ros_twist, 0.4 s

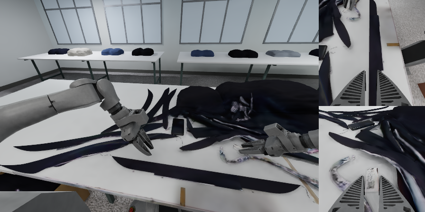R 244 -421 18, 47 51 -72, 74 -68 0, 42. L 169 83 108, -10 -49 -87, -98 19 0, 30. Base. Camera -235 27 593, 85 1 -52, 0 -100 -2

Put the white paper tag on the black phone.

right_twist: {linear: {x: -0.003, y: 0.002, z: 0.000}, angular: {x: 0.00, y: 0.00, z: 0.00}}
right_gripper: {position: 0.036}
left_twist: {linear: {x: 0.000, y: 0.000, z: 0.000}, angular: {x: 0.00, y: 0.00, z: 0.00}}
left_gripper: {position: 0.029}
cmd_vel: {linear: {x: 0.000, y: 0.000}, angular: {z: 0.000}}
